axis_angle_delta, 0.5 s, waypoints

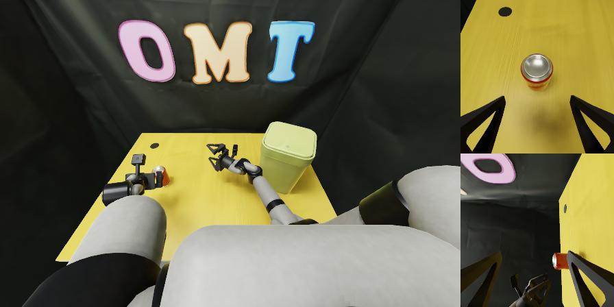R 563 154 186, 58 81 2, 1 1 -100, 89. L 440 408 147, 71 7 -70, 10 -100 0, 89. Base. Camera 64 58 692, 70 0 -72, 0 -100 1

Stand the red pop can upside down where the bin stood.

done
